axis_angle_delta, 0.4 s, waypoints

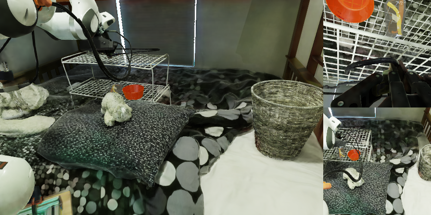R 403 701 366, 29 49 -82, -87 50 -1, 7. Camera 240 -366 617, 33 82 -47, 92 -40 -5

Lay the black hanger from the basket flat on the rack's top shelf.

position: -0.9 0.9 -1.3; rotation: 0.60 -0.36 0.71 1.6; gripper: 0.0
